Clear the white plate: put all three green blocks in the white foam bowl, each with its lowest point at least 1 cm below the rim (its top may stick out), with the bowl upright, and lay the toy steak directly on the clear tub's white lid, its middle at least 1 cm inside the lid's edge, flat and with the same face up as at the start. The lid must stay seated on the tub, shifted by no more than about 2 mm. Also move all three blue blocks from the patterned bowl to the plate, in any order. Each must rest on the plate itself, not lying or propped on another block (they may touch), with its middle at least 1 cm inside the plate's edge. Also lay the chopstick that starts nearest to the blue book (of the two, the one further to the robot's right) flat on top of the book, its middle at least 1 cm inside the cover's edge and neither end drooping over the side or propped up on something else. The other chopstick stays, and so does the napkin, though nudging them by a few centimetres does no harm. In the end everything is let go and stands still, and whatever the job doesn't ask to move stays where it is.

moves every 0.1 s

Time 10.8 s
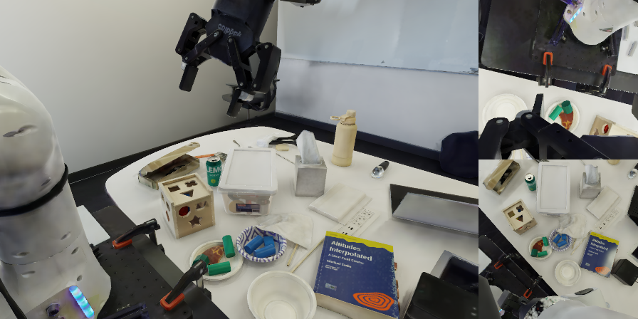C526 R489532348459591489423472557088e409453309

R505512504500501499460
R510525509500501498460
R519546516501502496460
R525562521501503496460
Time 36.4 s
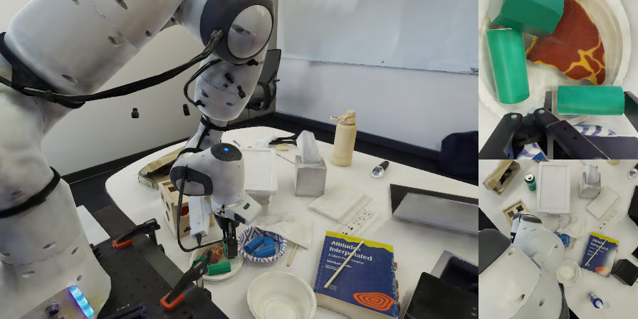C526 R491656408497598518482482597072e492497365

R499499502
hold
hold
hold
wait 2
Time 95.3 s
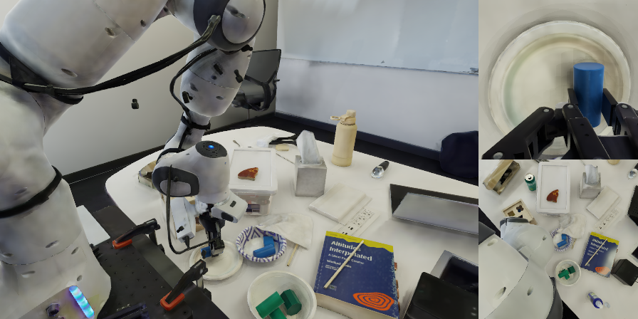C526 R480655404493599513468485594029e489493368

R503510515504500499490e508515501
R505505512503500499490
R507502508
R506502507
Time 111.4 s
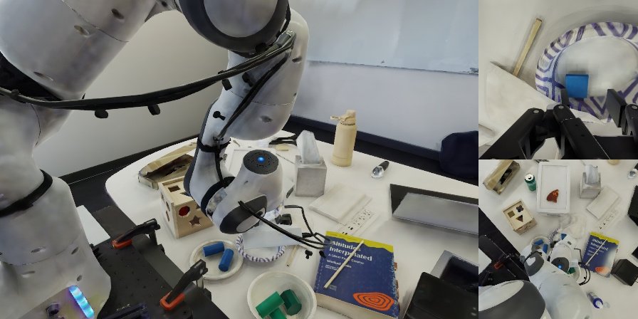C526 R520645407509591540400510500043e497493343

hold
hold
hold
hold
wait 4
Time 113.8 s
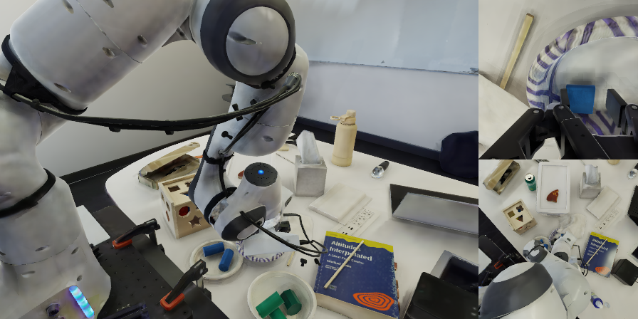C526 R520655413509591540400510500043e500503350

R502509500
R503507500
R504506501
R504506501
R503506501
R502506501
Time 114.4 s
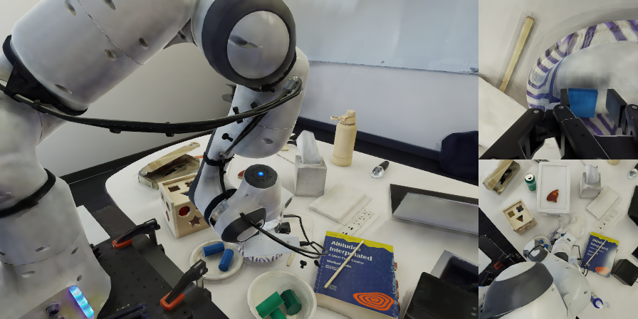C526 R521656412509591540401510500043e500504350

R501505501
R501503501
hold
hold
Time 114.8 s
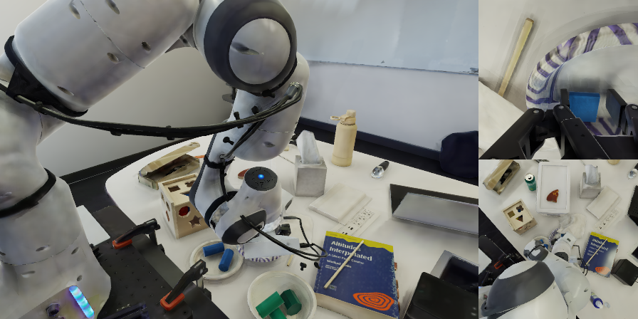C526 R521657413510591540401510501043e501505350

hold
hold
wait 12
R499499500500500500460
R499499500500500500460
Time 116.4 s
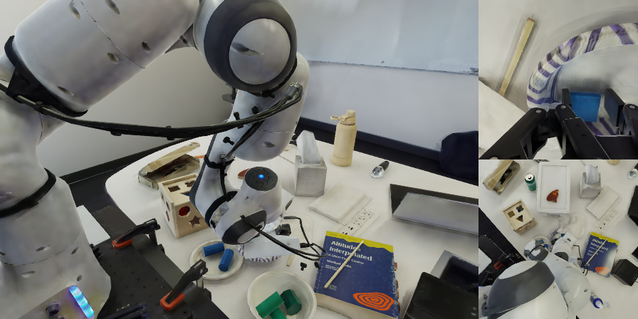C526 R521657413510591540401510501035e501505350

R499499500500500500461
R499499499500500500471
R499499499500500500471
R499499499500500500471
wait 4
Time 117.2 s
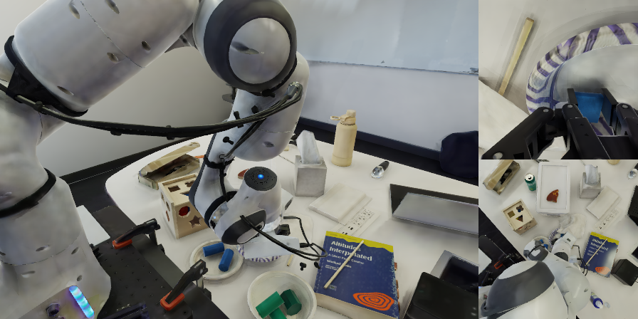C526 R521657413510591540401510501029e501505350

R496488492
R492477484
R488469482498489501490
R486464483495478501490
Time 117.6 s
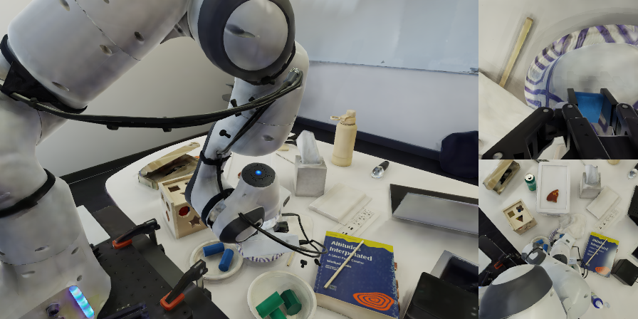C526 R518652410508591541401511495029e499500347

R480466483492468501490
R474469483491463501490
R459476479491460500490
R446482476491459499490
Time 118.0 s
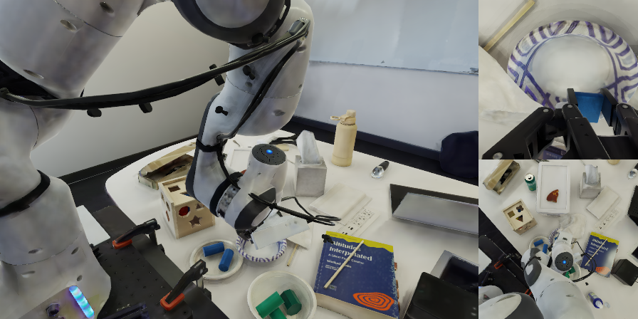C526 R510645405495594533410510458029e495489340

R434490472491459497490
R426495471491458497490
R433502472491458495490
R444506476491457493490
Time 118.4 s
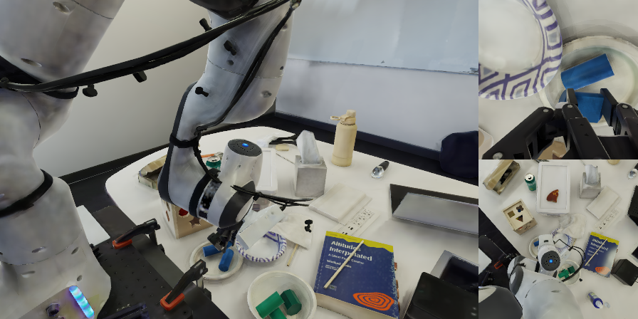C526 R489644396485597521435507424029e491483345

R465511484493457492490
R479516492495458491490
R491522499497470493490
R498528502499483496490
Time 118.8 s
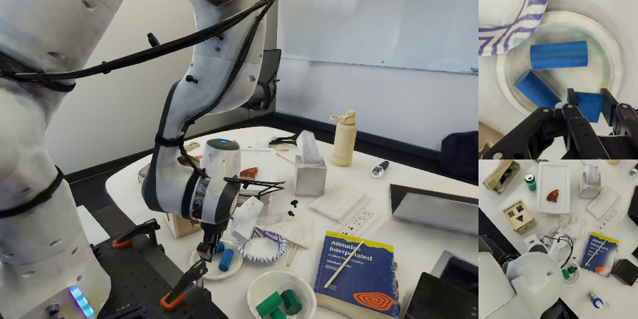C526 R480648392487599510468505406029e485482362

R499530503500491498490
R500533502501496500490
R502528501
R504522502
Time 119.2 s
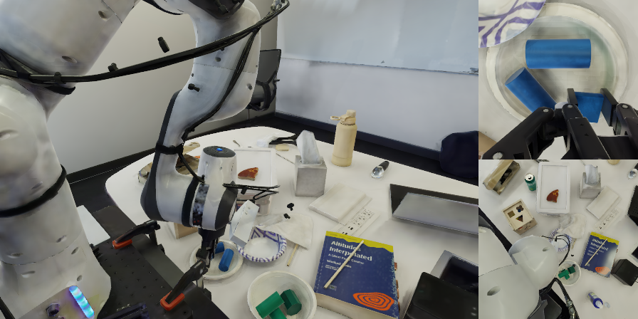C526 R478653392487599509472505404029e484487369

R505517503
R506513504
R505511504
R504511504
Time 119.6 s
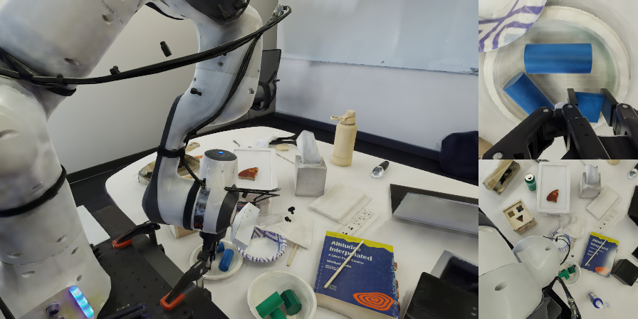C526 R479654392487599509473505404029e485489370

R503510504
R501508503
R500505502
R499501502
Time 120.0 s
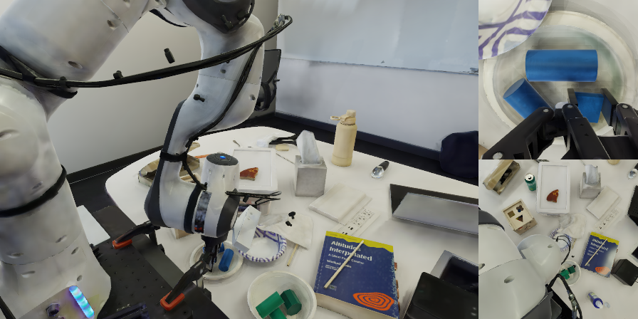C526 R480657393487599510473506404029e486491371

R500499501
hold
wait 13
R500499499499500500514
R500499499499500500508
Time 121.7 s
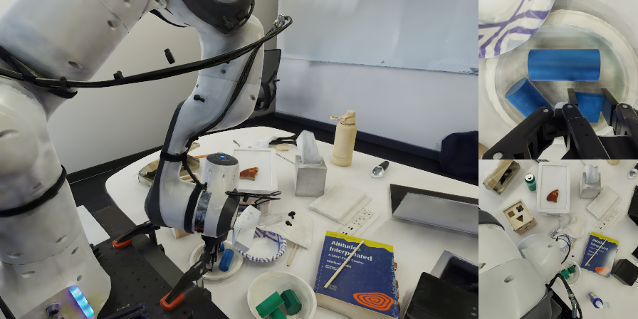C526 R480657393487599510473506404033e486491371

R500499499499500500508
hold
hold
hold
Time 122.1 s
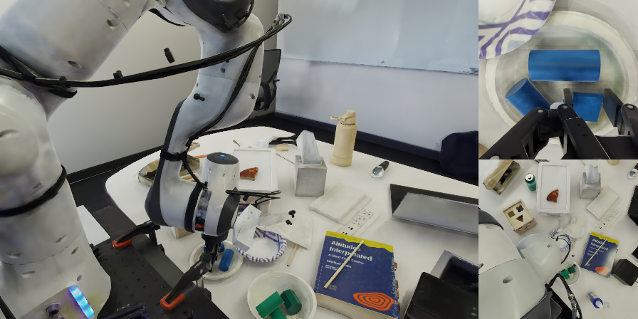C526 R480656393487599509473505404037e486491371

hold
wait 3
R500488498
R502477497
R503457497
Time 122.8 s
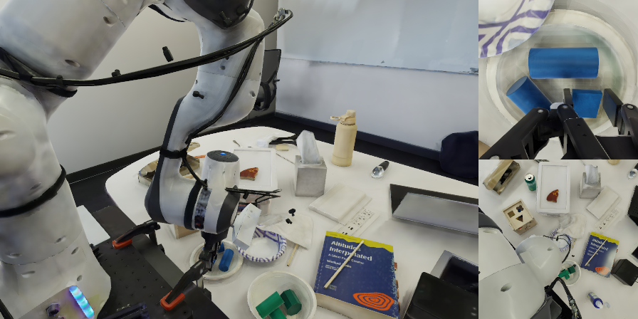C526 R480654393486599509472505404037e486487367

R505440495
R504431494
R503429492
R501441490500498498540
